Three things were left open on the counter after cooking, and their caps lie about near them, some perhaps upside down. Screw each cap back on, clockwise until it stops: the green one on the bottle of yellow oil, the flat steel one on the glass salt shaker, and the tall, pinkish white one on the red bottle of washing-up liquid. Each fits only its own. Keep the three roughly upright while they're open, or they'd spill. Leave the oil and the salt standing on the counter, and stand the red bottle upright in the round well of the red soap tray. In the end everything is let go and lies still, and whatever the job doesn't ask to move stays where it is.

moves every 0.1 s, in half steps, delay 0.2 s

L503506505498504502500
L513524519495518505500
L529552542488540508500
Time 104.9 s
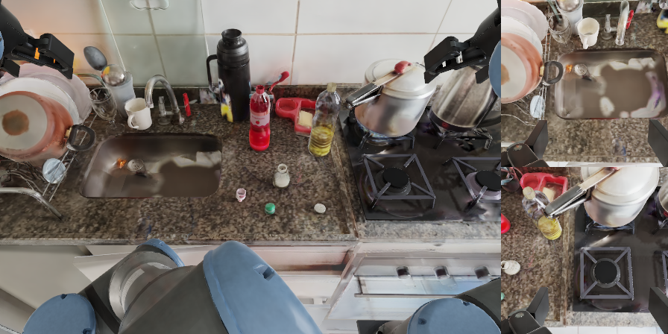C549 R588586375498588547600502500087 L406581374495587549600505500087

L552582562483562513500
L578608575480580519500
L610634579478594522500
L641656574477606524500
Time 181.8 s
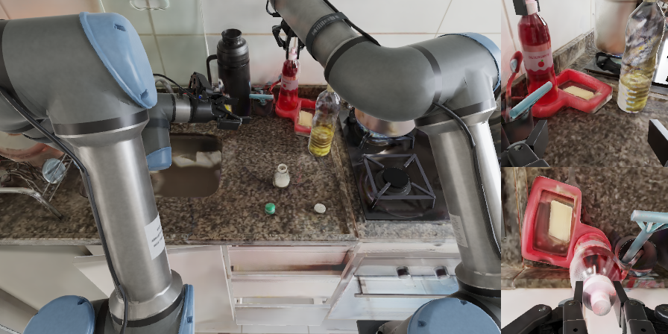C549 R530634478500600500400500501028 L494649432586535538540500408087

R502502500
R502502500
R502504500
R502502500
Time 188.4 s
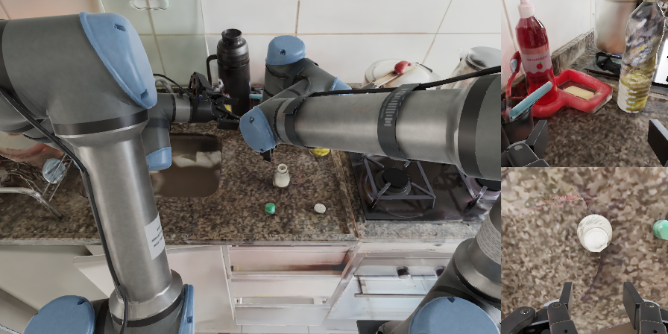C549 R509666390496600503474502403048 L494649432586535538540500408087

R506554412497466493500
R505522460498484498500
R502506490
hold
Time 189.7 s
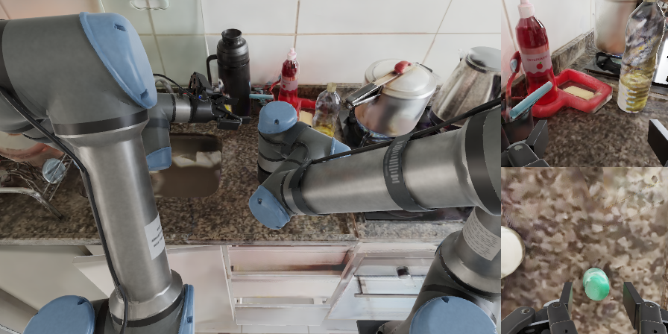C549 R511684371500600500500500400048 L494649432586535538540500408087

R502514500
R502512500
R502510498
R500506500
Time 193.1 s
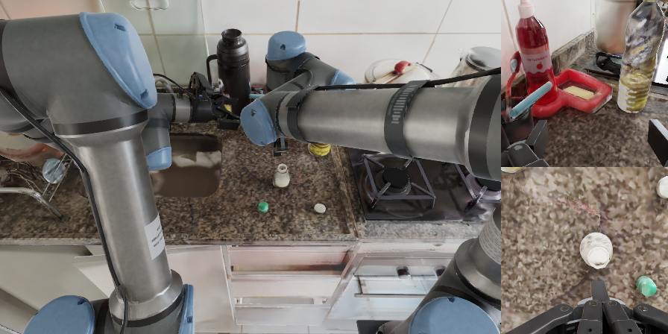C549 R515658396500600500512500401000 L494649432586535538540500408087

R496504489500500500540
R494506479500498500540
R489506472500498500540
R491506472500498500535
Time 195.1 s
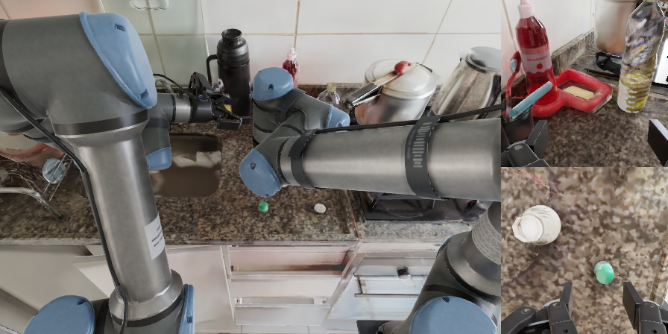C549 R508667376500600500515500401047 L494649432586535538540500408087

R497516491
R496518489
R497518491
R497516491
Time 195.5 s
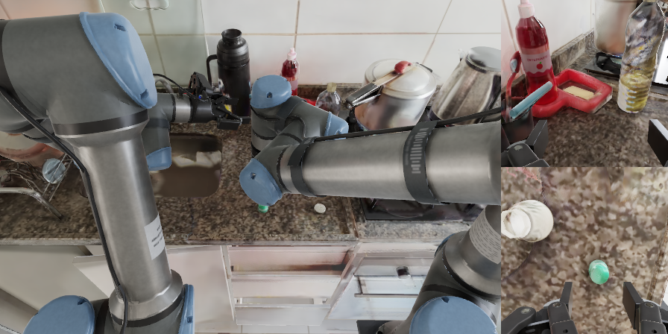C549 R507670374500600500515500401047 L494649432586535538540500408087

R499518494498498500500
R499514496
R499514496
R500512498
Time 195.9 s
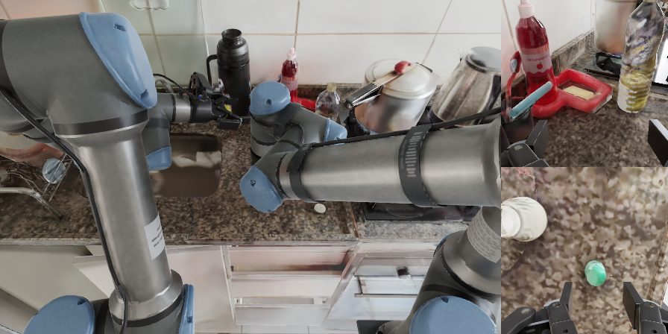C549 R507673373500600499516499401047 L494649432586535538540500408087

R500514498
R500512498
R500510498
R498510498
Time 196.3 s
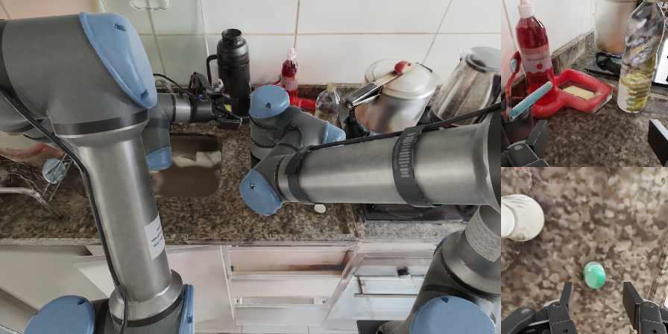C549 R507674372500600499516499401047 L494649432586535538540500408087

R498508498
R500508498
R500506498
R500508500
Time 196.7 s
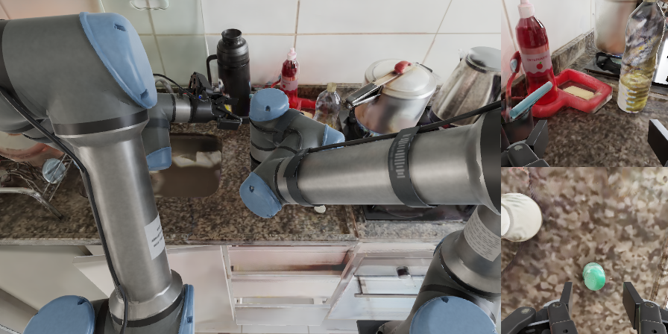C549 R507676372500600499516499401047 L494649432586535538540500408087

R500508500
R500508500
R500506498
R500506498
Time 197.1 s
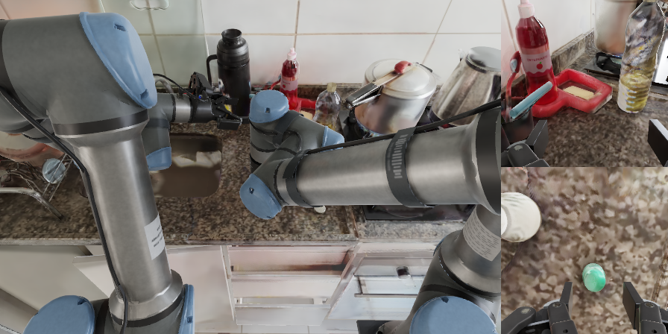C549 R507677372500600499516499401047 L494649432586535538540500408087

R500506498
R500508500
R500508500
R500508500500498500500
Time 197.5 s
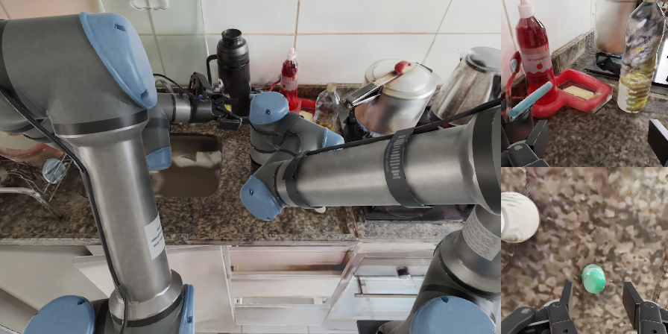C549 R507678372500600499516499401047 L494649432586535538540500408087

R502506500
R502504500
R500502500
hold
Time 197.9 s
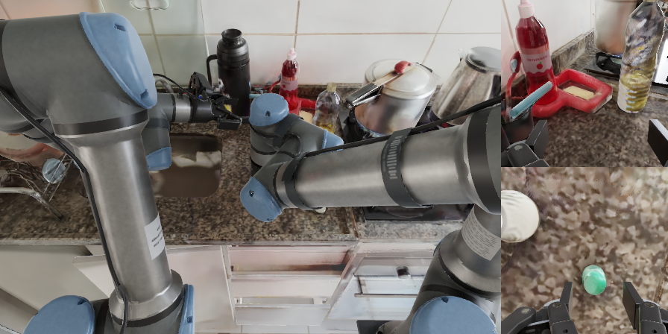C549 R507678372500600499517499401047 L494649432586535538540500408087

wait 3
R500510498
R500522498
R500530498
R500532498
R500530498
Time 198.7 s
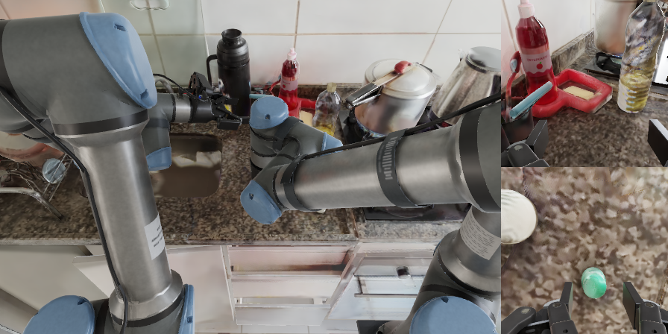C549 R507682372500600499517499401047 L494649432586535538540500408087

R500530498
R500520500
R500514500
R500510500
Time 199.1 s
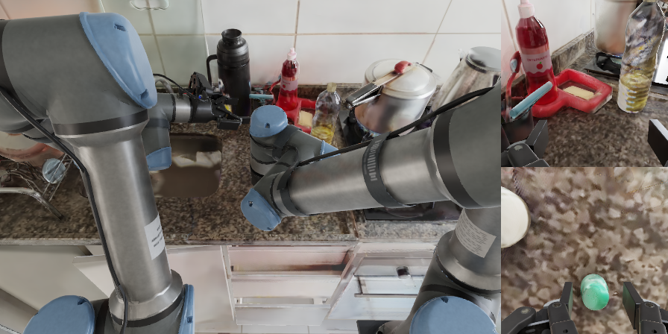C549 R507687372500600499517499401047 L494649432586535538540500408087

R502508500
R502504498
R502502500500500500460
R500502500500500500460
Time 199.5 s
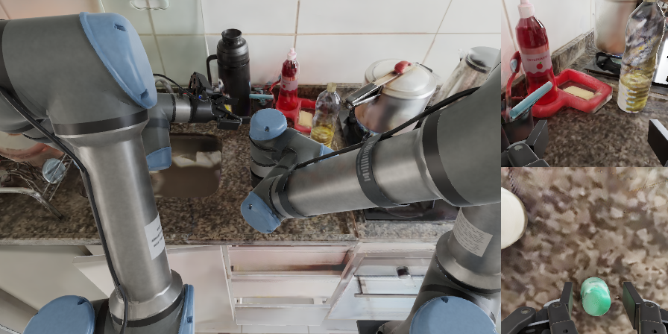C549 R507688372500600499517499401047 L494649432586535538540500408087

R500500500500500500460
R500500500500500500468
R500500500500500500470
R500500500500500500470
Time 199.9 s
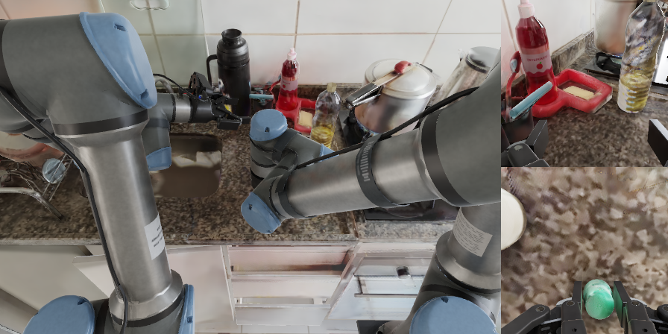C549 R507688372501600499517499401030 L494649432586535538540500408087

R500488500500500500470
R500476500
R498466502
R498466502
